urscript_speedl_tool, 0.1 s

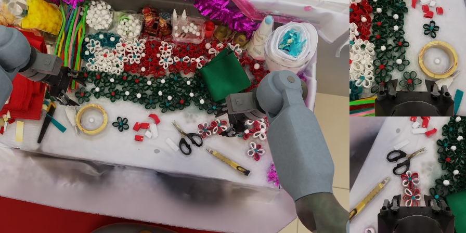R 135 1005 222, -33 94 -5, -17 -1 99, 53. L -287 1008 318, 33 94 -9, -25 0 -97, 64. Camera 1029, 0 97 24, 100 0 0

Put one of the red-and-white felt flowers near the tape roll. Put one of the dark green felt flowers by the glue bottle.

speedl(in_tool([-0.006, 0.001, 0.019, 0.00, 0.00, 0.00]), a=5) # right
rq_move(127) # right
speedl(in_tool([-0.011, 0.001, 0.021, 0.00, 0.00, 0.00]), a=5) # left
rq_move(96) # left
